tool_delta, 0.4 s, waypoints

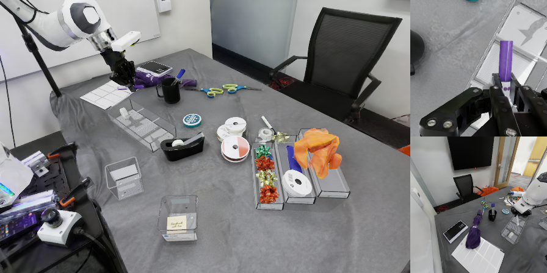R -311 443 819, 30 95 -9, -29 0 -96, 15. Camera 620, -4 66 75, 100 7 0

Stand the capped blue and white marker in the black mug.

R547372485511560491485
